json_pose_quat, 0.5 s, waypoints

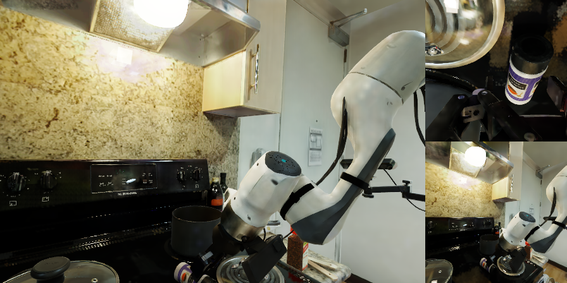R 597 42 108, 54 -19 -82, 20 98 -9, 65. Camera 344 513 418, 47 -88 1, -88 -47 5
{"arm": {"position": [0.597, 0.042, 0.108], "rotation": [0.288, 0.085, 0.951, -0.072], "gripper": 0.065}}

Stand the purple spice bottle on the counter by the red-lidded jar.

{"arm": {"position": [0.615, 0.047, 0.072], "rotation": [0.289, 0.085, 0.952, -0.055]}}
